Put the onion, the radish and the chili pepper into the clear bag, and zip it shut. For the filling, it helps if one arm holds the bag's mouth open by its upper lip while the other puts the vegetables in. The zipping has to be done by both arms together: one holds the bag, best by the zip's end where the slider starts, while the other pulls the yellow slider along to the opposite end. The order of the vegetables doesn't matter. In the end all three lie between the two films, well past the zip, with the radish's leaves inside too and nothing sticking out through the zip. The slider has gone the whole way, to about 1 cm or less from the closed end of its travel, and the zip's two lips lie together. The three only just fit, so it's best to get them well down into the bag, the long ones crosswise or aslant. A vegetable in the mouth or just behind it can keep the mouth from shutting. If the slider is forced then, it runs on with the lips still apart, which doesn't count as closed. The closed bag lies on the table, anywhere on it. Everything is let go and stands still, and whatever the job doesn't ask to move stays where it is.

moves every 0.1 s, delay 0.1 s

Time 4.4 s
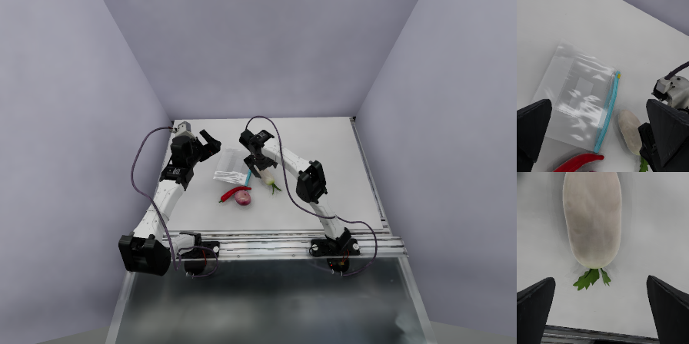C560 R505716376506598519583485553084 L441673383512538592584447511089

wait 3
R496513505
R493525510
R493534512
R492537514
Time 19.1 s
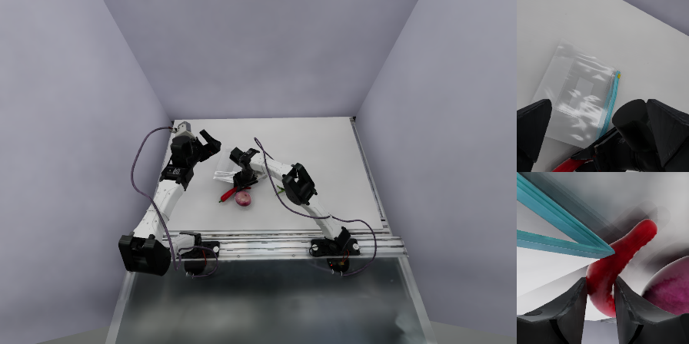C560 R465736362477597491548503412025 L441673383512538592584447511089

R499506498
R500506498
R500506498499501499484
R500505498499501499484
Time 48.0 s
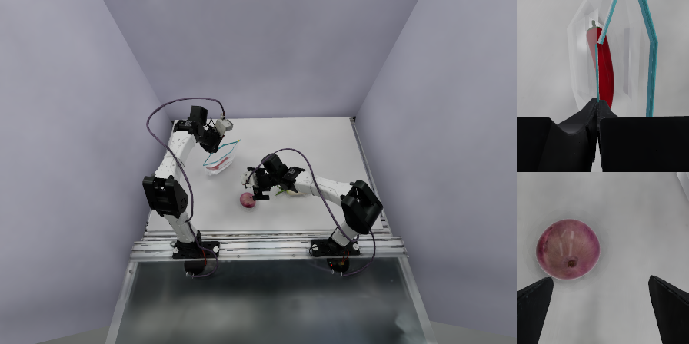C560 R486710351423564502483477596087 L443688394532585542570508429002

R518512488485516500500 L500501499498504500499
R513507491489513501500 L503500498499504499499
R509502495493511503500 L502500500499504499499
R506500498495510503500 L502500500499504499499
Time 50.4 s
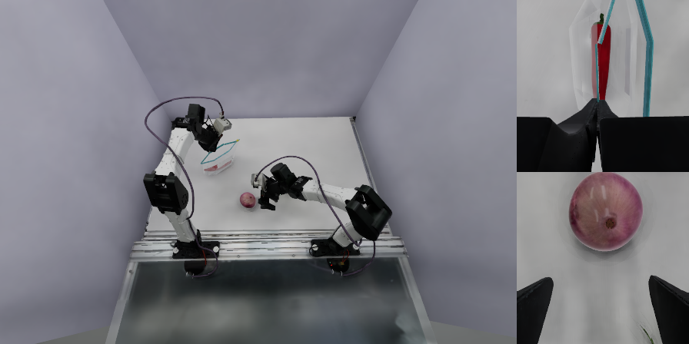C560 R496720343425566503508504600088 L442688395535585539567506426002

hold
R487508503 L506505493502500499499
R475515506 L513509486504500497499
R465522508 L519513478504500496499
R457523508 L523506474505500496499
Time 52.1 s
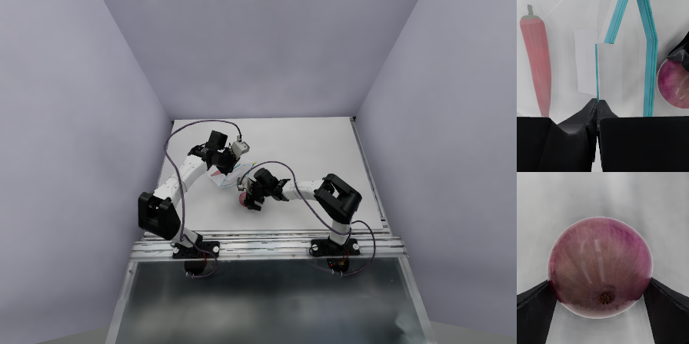C560 R480733346426567503508504600076 L462698372539583540566505425002

R496499501500500501479 L499498498503498500499
R500500500 L499498498503499500499
L499498498
R503486500 L500497499
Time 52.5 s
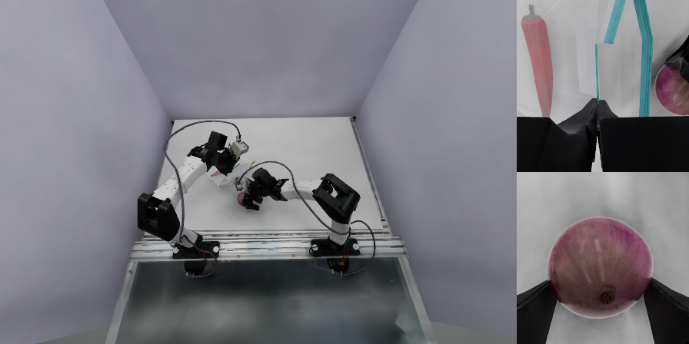C560 R478732346425566503508503600076 L461698372538583541568506427002

R505471499 L502498499
R506467499 L502500500
R508454499 L502501499
R510448499
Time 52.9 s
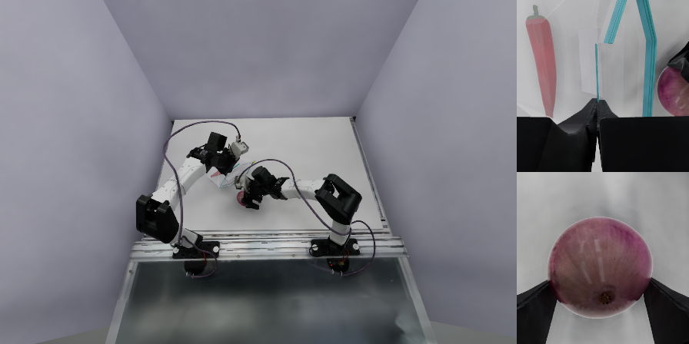C560 R478728347425566503508504600076 L461698372537582543568507427002

R511455498
R510460500499506503490
R510467501498512506490
R509469504497518509490
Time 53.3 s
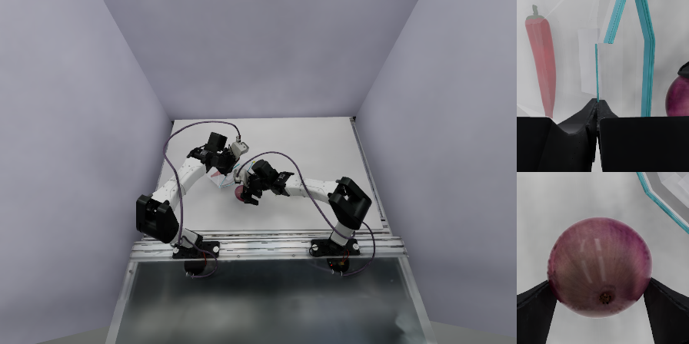C560 R478715347423563506509502600076 L461698372537582543568507427002

R508469508497522512490
R506471509498524513490
R503473510498524514490
R502474510499524515490
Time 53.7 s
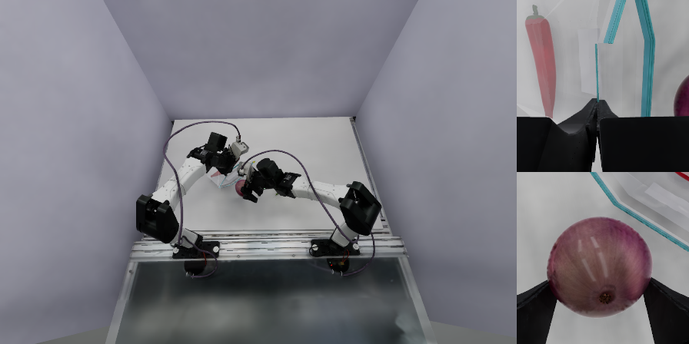C560 R478707349419556519527506596076 L461698372537582543568507427002

R501474510500524516490
R502475510500525516490
R501475511500526517490
R503480510501520513490
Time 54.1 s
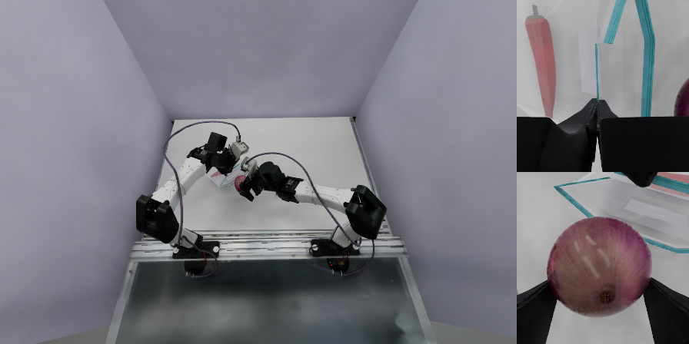C560 R477701351419546535545512588076 L461698372537582543568507427002

R504482510501520513490
R505484511501519513490
R506486508501517511490
R506485508501518512490
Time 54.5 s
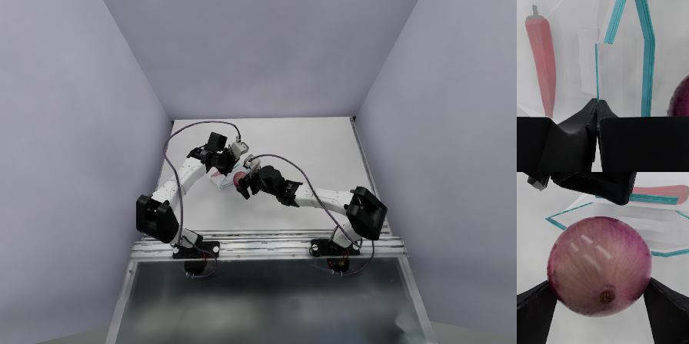C560 R476698354422538549558518579076 L461698372537582543568507427002

R506485509501519513490
R507488508501517511490
R507490509501519512490
R507492511501521513490
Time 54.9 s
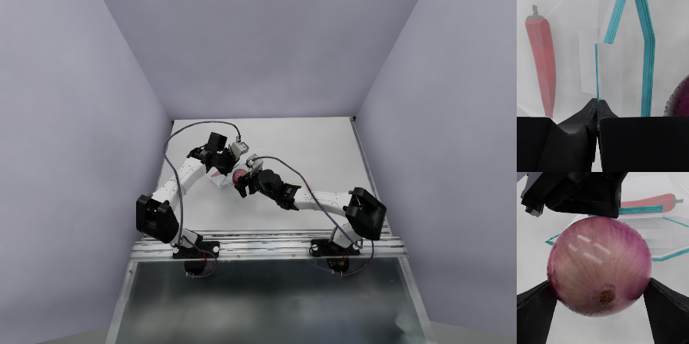C560 R475695355426531560567524570076 L461698372537582543568507427002

R507495509501518511490
R508500507500513507490
R509505506500508503490
R509508504500505500490
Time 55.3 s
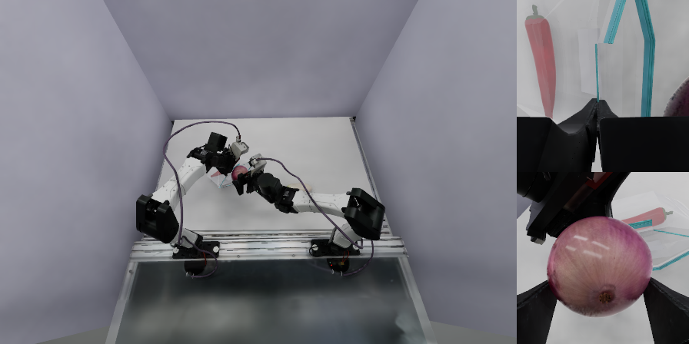C560 R474691357432522569573531561076 L461698372538582543568507427002

R508510502500504499490
R508511501500503498490
R507510501499502498490
R504505500
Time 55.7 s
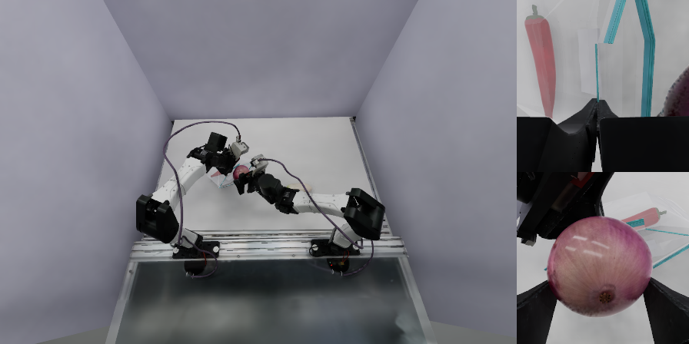C560 R476692358434522572574531559076 L461698372538582543568507427002

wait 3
R498509502
R496518505
R491526509502500501490
R489531513504500503490
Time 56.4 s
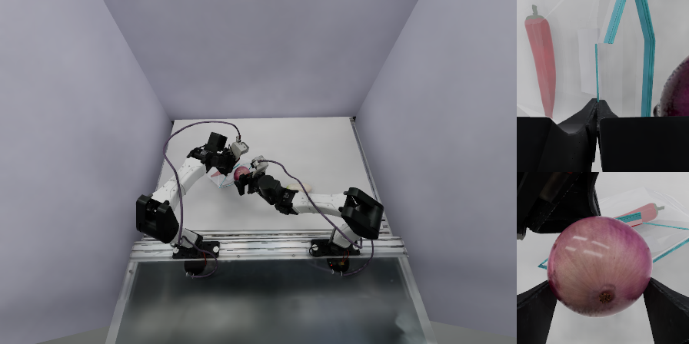C560 R475696358434523572575531559076 L461698372538582543568507427002

R488528516506500506490
R487521517508500509490
R489515515506500510490
R492516512504500509490
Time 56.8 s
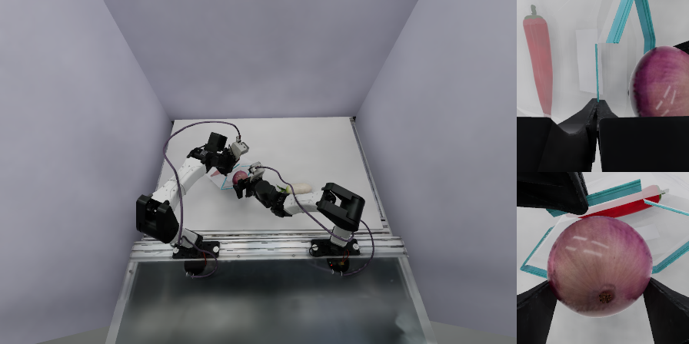C560 R472709361434521572575532558076 L461698372537582543568508427002

R494517510500500509490
R493519510498500510490
R491518513492500514490
R489519516488501517490
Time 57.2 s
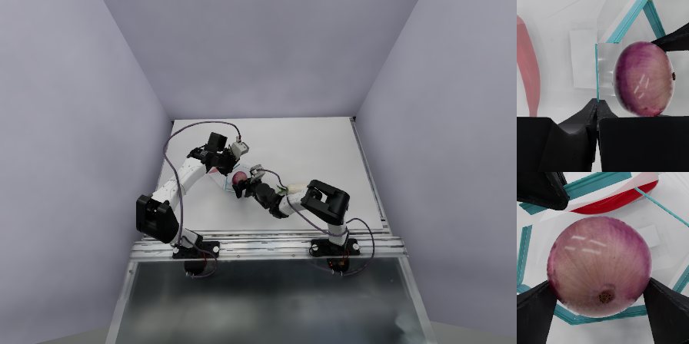C560 R470716364435515574573537557076 L461698372538582543567507426002

R488515518488500516490
R486515520489500512490
R486517518491498507490 L503499499
R487518519492498504490 L504499498
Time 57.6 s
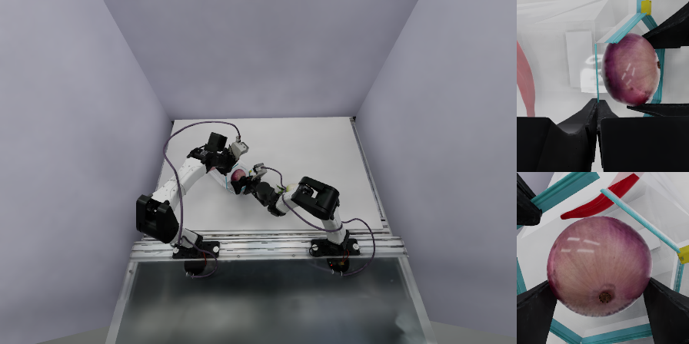C560 R467718369434510575567553552076 L460698373535583544568510428002

R492519514493498500490 L505499498498501498499
R496519510494499498490 L505499498498501498498
R500519506495499496506 L505499497498501497498
R500519506495499495500 L505499497498501498498
